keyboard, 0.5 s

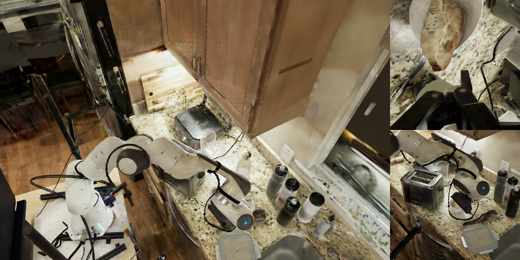R 150 1176 644, -12 67 73, -58 -65 50, 42. Camera 1340, 0 74 67, 100 0 0

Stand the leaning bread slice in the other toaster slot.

> d17 f18 s16 i3 q6 l1
